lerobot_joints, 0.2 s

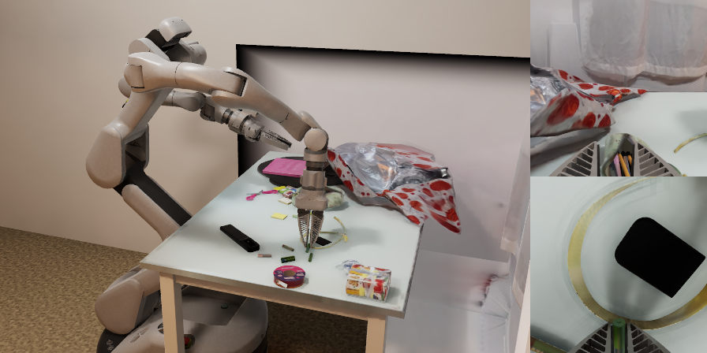R joints 43 -10 -128 -70 35 -46 55, 549 -146 19, 1 -23 -97, 99 10 -1, 9. L joints 128 -3 -8 -163 -5 17 -5, 342 253 211, 93 -1 -36, -1 -100 1, 26. Camera 975 -1732 845, -32 88 -34, 94 34 0
{"right_j1.pos": 42.6, "right_j2.pos": -10.3, "right_j3.pos": -127.6, "right_j4.pos": -69.9, "right_j5.pos": 34.8, "right_j6.pos": -46.3, "right_j7.pos": 55.2, "right_grip.pos": 8, "left_j1.pos": 127.6, "left_j2.pos": -2.7, "left_j3.pos": -7.6, "left_j4.pos": -163.4, "left_j5.pos": -5.3, "left_j6.pos": 16.6, "left_j7.pos": -5.3, "left_grip.pos": 22}

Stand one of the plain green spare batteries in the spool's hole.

{"right_j1.pos": 42.6, "right_j2.pos": -10.3, "right_j3.pos": -127.6, "right_j4.pos": -69.9, "right_j5.pos": 34.8, "right_j6.pos": -46.3, "right_j7.pos": 55.2, "right_grip.pos": 0, "left_j1.pos": 127.6, "left_j2.pos": -2.7, "left_j3.pos": -7.6, "left_j4.pos": -163.4, "left_j5.pos": -5.3, "left_j6.pos": 16.6, "left_j7.pos": -5.3, "left_grip.pos": 23}
